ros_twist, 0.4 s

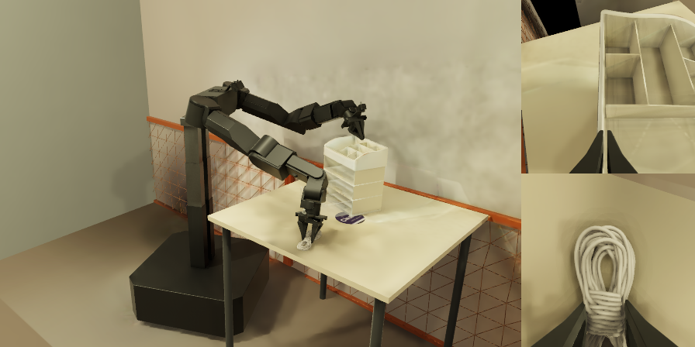R 650 -529 13, -5 -30 -95, -98 18 0, 30. L 784 -50 273, 51 -60 -62, -77 -64 -1, 3. Base. Camera 892 -1984 798, -26 90 -34, 96 28 0

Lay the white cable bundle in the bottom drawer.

right_twist: {linear: {x: -0.005, y: 0.019, z: 0.010}, angular: {x: 0.05, y: 0.02, z: 0.08}}
right_gripper: {position: 0.020}
left_twist: {linear: {x: 0.000, y: 0.000, z: 0.000}, angular: {x: 0.00, y: 0.00, z: 0.00}}
left_gripper: {position: 0.000}
cmd_vel: {linear: {x: 0.000, y: 0.000}, angular: {z: 0.000}}
